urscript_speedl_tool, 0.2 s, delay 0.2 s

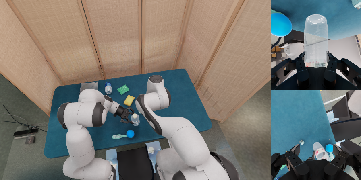R 90 950 499, 0 100 -1, -20 -1 -98, 85. L -37 1125 503, 85 38 -37, 46 -16 88, 50. Camera 1262, -2 82 57, 100 2 0

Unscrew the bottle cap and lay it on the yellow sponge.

speedl(in_tool([-0.126, 0.034, 0.034, 0.03, -0.03, 0.72]), a=5) # right
rq_move(0) # right
speedl(in_tool([0.083, 0.018, 0.057, -0.11, -0.07, -0.28]), a=5) # left
rq_move(223) # left
